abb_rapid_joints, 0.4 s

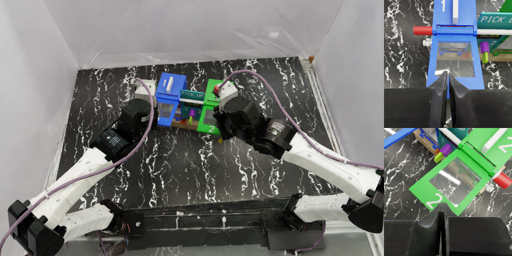R joints 52 70 68 -33 17 13, 251 -55 265, 72 43 -55, 51 -86 -1, 0. L joints -38 61 55 -21 -24 -12, 303 151 262, 90 -17 -40, -18 -98 0, 0. Camera -184 18 967, 51 1 -86, -2 -100 -3
T_ROB_R: MoveAbsJ [51.7,69.9,67.9,-33.1,17.5,13.0], vmax, fine, tool0;
T_ROB_R: g_MoveTo 0.0;
T_ROB_L: MoveAbsJ [-37.6,61.1,55.3,-20.9,-24.4,-12.1], vmax, fine, tool0;
T_ROB_L: g_MoveTo 0.0;

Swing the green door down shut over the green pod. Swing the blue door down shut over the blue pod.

T_ROB_R: MoveAbsJ [51.3,70.8,67.1,-30.3,18.1,12.1], vmax, fine, tool0;
T_ROB_L: MoveAbsJ [-37.8,61.0,55.4,-21.2,-24.8,-12.2], vmax, fine, tool0;
